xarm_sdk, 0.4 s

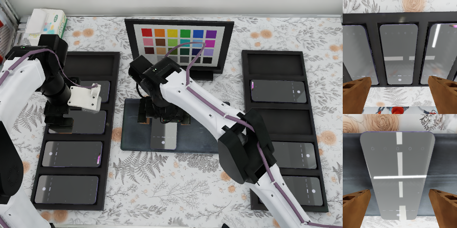R 359 40 28, -1 0 -100, -2 -100 0, 91. L 357 296 92, -1 -1 -100, -100 0 1, 88. Camera -6 -3 863, 42 3 -91, 2 -100 -2
right.set_servo_cartesian([359.1, 40.1, 27.9, 180.0, 0.8, -1.4])
right.set_gripper_position(787)
left.set_servo_cartesian([356.7, 296.1, 92.5, 179.7, -0.3, -90.0])
left.set_gripper_position(763)

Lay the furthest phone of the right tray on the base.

right.set_servo_cartesian([362.4, 3.6, 76.2, 182.9, -3.0, 9.4])
right.set_gripper_position(796)
left.set_servo_cartesian([356.6, 296.1, 92.5, 179.8, -0.3, -90.0])
left.set_gripper_position(764)
